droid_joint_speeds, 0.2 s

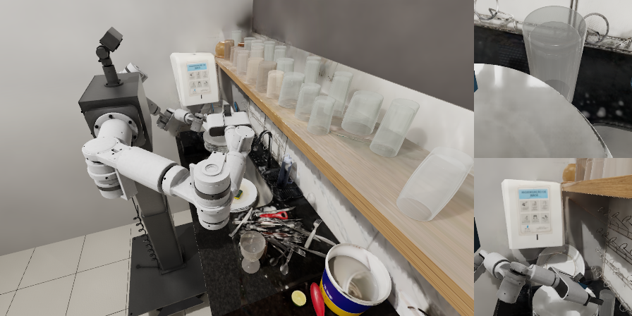R joints -3 44 2 -105 12 -24 78, 403 -86 703, 13 99 11, 99 -13 0, 93. L joints 52 79 -26 -84 17 78 -79, 605 333 334, 82 21 -53, 25 -97 0, 94. Camera 180 -932 1083, 25 76 -60, 95 -31 0

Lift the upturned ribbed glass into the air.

[0.00, 0.00, 0.00, 0.00, 0.00, 0.00, 0.00, 0.00, -0.01, 0.01, -0.02, 0.01, -0.02, 0.02, 0.01, 0.00]
